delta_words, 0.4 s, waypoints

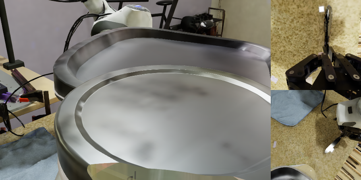R 4 484 860, -1 100 0, 78 1 63, 11. Camera 530, 0 42 91, 100 0 0

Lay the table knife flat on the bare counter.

R left 38 down 23 near 20 tipaway 1 ccw 7 tipright 1 close 11
